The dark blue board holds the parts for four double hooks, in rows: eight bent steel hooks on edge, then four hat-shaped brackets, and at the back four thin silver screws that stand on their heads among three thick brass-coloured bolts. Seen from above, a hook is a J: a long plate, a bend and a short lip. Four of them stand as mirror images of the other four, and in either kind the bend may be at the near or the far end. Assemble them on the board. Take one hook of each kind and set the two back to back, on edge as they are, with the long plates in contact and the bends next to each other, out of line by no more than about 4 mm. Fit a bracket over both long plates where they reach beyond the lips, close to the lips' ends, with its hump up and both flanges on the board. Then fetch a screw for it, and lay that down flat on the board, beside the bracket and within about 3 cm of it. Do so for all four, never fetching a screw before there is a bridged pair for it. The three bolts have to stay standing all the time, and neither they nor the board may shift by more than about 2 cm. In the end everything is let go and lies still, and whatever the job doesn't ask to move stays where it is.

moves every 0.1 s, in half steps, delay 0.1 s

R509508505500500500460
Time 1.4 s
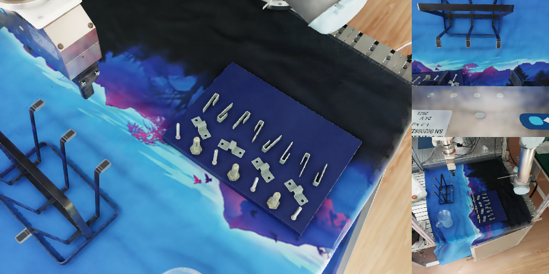C560 R457622345501600500574500433107

R519516508500498500460
R546534519500496500460
R565548527499494502460
R588566538499494502460
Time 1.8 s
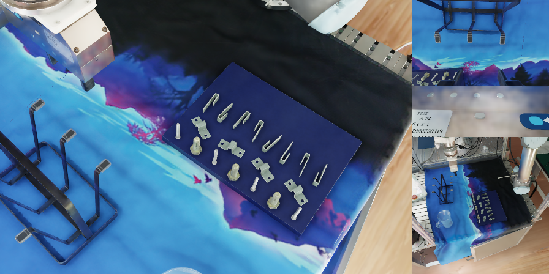C560 R464628348501600500576500434045

R595574542499494502476
R603578545500492500491
R601578547500492500500
R603578545500492500500
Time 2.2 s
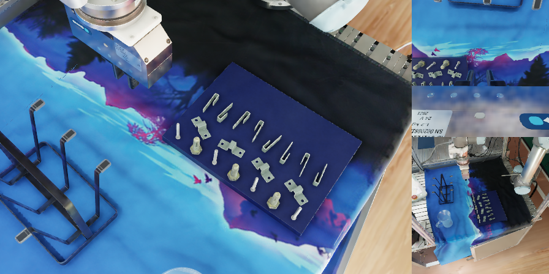C560 R479641355501600500578500437022

R603580545499492502500
R603580545499492502500
R601580547499492502500
R592572542502494501500
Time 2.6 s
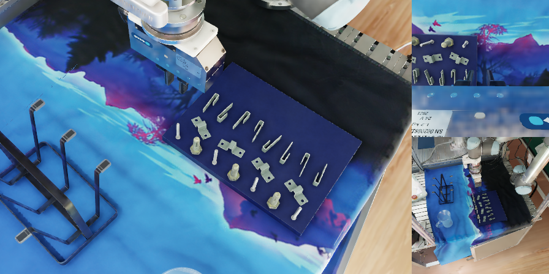C560 R501658365500600500581500442022

R583566537502494501500
R558544524
R539528516
R513510506
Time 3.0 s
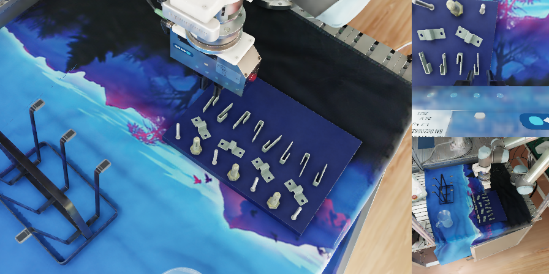C560 R513668370500600501583500444022

R506504502
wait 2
R501506498498498499500
R503512497
R503524497
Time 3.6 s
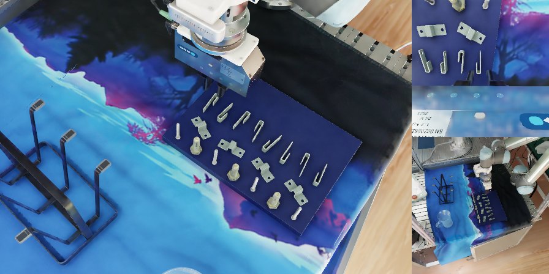C560 R514669370501600500583500445022

R501528498
R502528501
R500522500
R500514500
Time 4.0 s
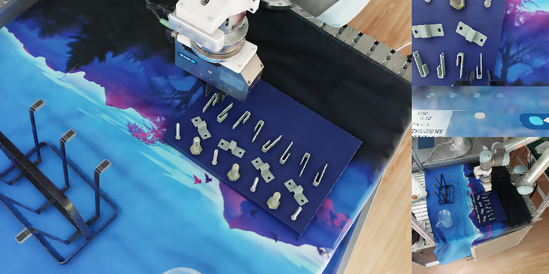C560 R514674370501600500583500445022

R500508500
R500502500499500502479
R500500500499500502479
R500498500500500500492
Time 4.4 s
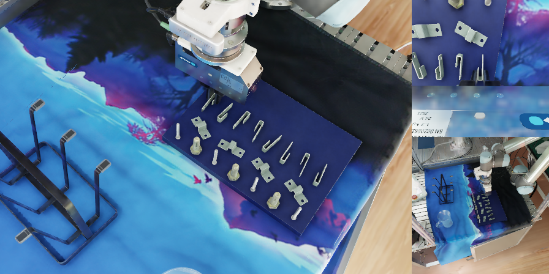C560 R514675370500600500583500445009

R500498500500500500492
R498498499500500500492
R498498499
hold
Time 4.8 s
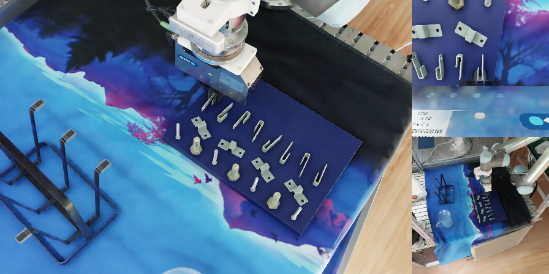C560 R514675370500600500583500445009

hold
R500494500
R500488500
R500478500
R500472500
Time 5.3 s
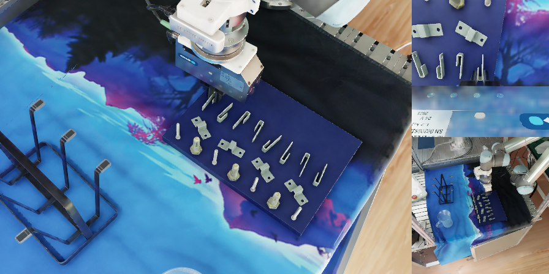C560 R514673370500600500583500445009

R512474504
R524482509500502500492
R557490526500508500492
R581498540500512500492
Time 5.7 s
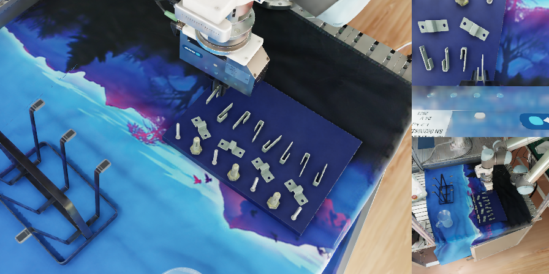C560 R517669372500600500583500444009

R573500537500510500492
R548502524500506500492
R521500509
R510500503
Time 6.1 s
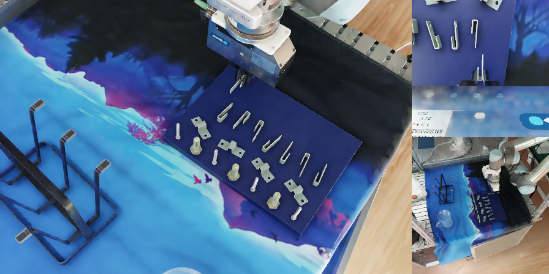C560 R529669378500600500579500439009

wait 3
R500506500
R500510500
R500520500
R500524500
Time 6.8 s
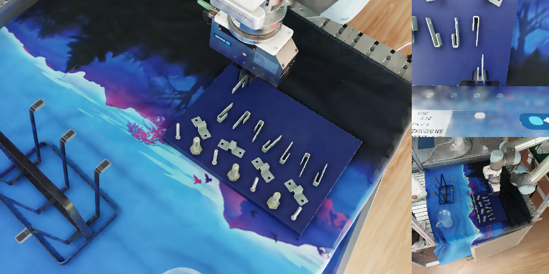C560 R529670378500600500579500439009

R500524500
R500518500
R500512500500500500514
R502508501500500500511
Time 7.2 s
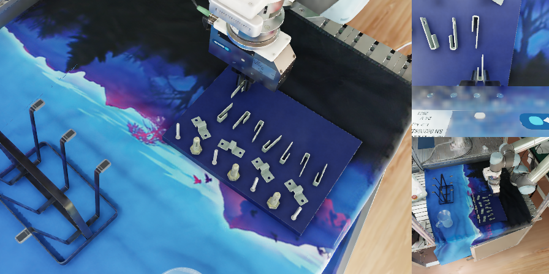C560 R529674377500600500579500439010

R502504501500500500507
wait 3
R500496500
R500490500
R500482500
